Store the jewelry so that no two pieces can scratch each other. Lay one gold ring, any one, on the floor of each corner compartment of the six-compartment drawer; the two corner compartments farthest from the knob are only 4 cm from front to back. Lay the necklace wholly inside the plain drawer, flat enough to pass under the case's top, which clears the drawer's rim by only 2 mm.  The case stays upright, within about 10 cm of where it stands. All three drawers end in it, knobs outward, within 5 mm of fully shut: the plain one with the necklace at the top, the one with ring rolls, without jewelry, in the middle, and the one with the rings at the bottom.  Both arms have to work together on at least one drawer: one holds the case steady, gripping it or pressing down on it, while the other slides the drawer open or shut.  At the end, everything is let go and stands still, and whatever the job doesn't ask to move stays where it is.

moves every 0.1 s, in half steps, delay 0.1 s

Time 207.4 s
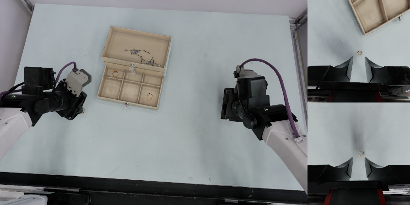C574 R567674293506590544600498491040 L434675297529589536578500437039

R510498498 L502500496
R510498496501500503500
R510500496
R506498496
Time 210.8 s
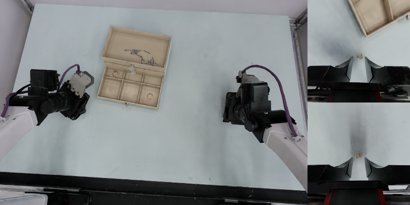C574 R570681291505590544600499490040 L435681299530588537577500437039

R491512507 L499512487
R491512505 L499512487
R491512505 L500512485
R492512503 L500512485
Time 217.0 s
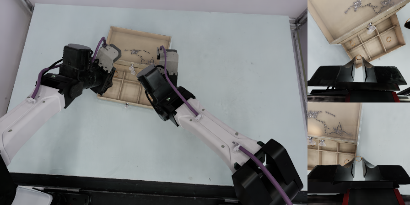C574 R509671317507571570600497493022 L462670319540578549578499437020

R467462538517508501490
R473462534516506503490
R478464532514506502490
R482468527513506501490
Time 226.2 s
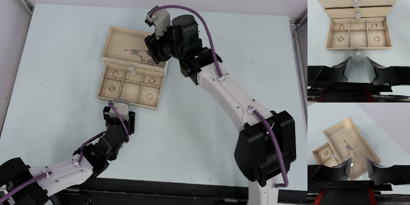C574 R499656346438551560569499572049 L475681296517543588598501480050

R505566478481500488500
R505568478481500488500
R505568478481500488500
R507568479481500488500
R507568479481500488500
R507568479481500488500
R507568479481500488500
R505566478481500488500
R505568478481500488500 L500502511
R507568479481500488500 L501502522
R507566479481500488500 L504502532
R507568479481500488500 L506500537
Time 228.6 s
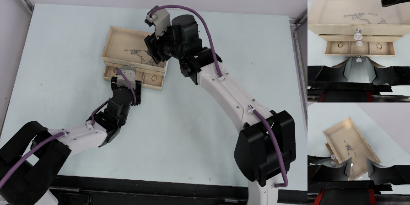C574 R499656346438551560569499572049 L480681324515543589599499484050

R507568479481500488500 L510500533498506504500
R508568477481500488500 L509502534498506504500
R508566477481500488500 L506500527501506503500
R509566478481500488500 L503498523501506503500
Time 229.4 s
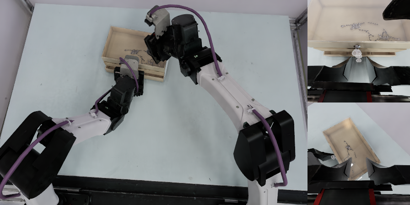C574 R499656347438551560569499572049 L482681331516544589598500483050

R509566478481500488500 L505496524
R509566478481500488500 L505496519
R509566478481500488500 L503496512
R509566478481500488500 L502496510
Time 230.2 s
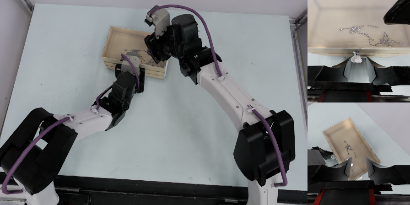C574 R499656347438551560569499572049 L483682333517545588598501481050

R511566479479500487500 L501492509
R509566478481500490500 L501490507
R510566476479500489500 L501490507
R510566476479500489500 L502490505
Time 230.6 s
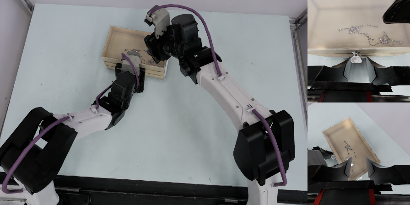C574 R499656347438551560569499572049 L483682333518545588598501480050

R508566475479500489500 L502492505
R508566475481500490500 L500492504
R508566475479500489500 L502492505
R509566473479500489500 L500492504
R508566475479500489500 L500492504
R508566475481500490500 L500492504
R508566475481500490500 L500492504
R509566473479500489500 L500492504
R509566473479500489500 L500492504
R509566473479500489500 L500492504
R508566475479500489500 L500492504
R508566475479500489500 L500492504
R509566473479500489500 L500492504
R509566473479500489500 L501494503
R509566473479500489500 L501494503
R510544476482500490500 L496492483
R512522477485500494500 L494492463
R514492478490500498500 L489484443
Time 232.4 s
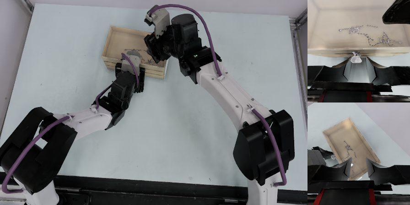C574 R499656347438551560569499572049 L482681333518543588598501480050

R514464478492498503500 L485476422
R514460478494498504500 L490486422492500503500
R537440459494500504521 L492474412489502506520
R555420441496500505521 L493466404483504508520
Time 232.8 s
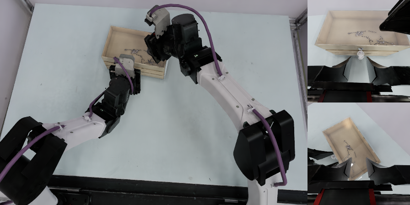C574 R500656346439552559569499572055 L480671330516534592599498483055

R555416441498498506515 L487482403478504510515
R539414454504498506500 L486502416477504512500
R517412475509496508500 L483540428474504515500
R508424477511494509500 L480572429467504521500
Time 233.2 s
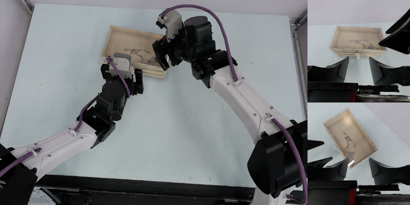C574 R508653340441556558571502570070 L481657325517528594598494483070

R505426478511494509500 L482576429465504520500
R509422480511494509500 L486558431471506518500
R508412486513494510500 L489548434474506515500
R505410489515494511500 L489552439474506515500
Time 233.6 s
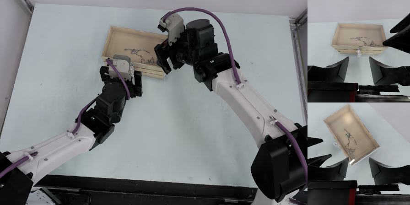C574 R509654337441558557571503571070 L480658323517532593599496484070

R502416490515496511500 L488560441473506517500
R499422491513496510500 L489568443473506517500
R497426492513496510500 L489566445473506517500
R495424496513494510500 L490566446473506517500
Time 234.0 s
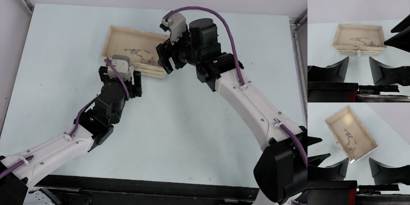C574 R510653337441557557571503571070 L480657322516532593599496484070

R495424496513494510500 L490566446473506517500
R497428497513496510500 L491560450476506516500
R498442499512498507500 L490548463479504513500
R497464501507498505500 L489534476485502509500
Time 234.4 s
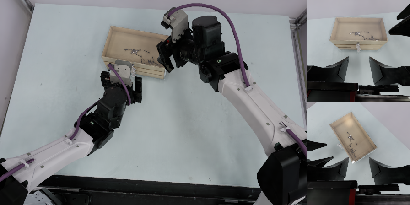C574 R510645336438552558569502572070 L479662317517539591598499482070

R497490503 L493522486489500506500
R498508506 L495516491494500504500
R499510506 L498508495
R499510506
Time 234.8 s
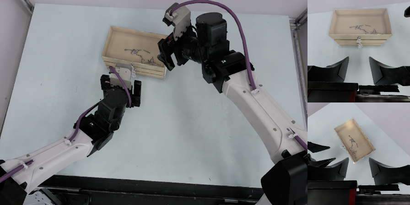C574 R510642336437551558568502573070 L478665315515543589598501482070

R499510506
R499510506
R499510506
R499508506
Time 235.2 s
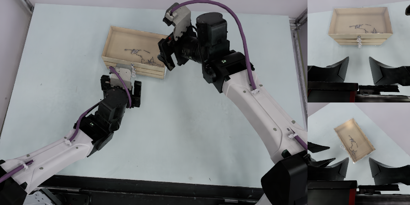C574 R510642336437551558568502573070 L478665315516543589598501482070

R498508504
R498504504
hold
hold
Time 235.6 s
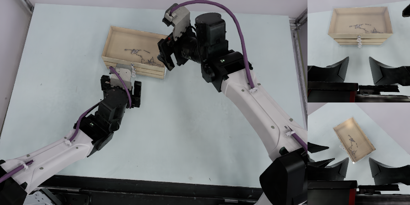C574 R510644336437551558569502573070 L478665315516544589598501482070

hold
hold
hold
hold
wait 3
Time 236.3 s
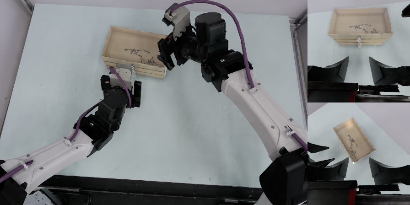C574 R510643336437551558569502573070 L478665315516543589598501482070

hold
hold
hold
hold
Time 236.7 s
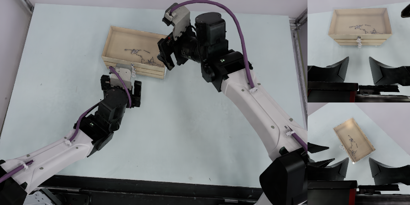C574 R510643336437551558568502573070 L478665315516543589598501482070

hold
hold
hold
hold
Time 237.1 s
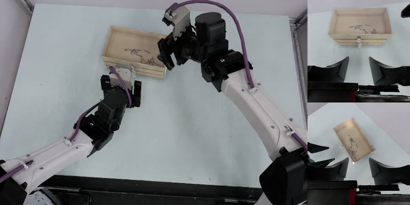C574 R510643336437551558568502573070 L478665315516543589598501482070

done
